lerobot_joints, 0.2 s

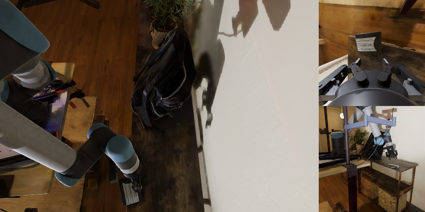R joints -222 -53 119 -171 -98 128, 494 -306 81, 10 -27 -96, -15 95 -28, 70. Camera 580 -364 903, 3 44 -90, 100 -7 0
{"j1.pos": -221.8, "j2.pos": -53.2, "j3.pos": 119.5, "j4.pos": -171.4, "j5.pos": -97.5, "j6.pos": 127.9, "grip.pos": 83}

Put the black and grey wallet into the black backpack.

{"j1.pos": -214.0, "j2.pos": -51.8, "j3.pos": 127.9, "j4.pos": -188.0, "j5.pos": -112.3, "j6.pos": 135.7, "grip.pos": 85}
